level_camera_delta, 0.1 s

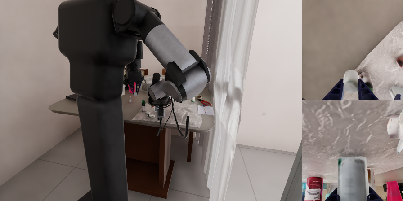R 38 403 995, -4 68 73, -100 0 -5, 29. L -99 337 1039, 1 100 6, 91 -3 41, 19. Camera 442, 0 35 94, 100 0 0

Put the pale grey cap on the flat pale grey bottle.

R499500500500500500471 L503497499500499500481
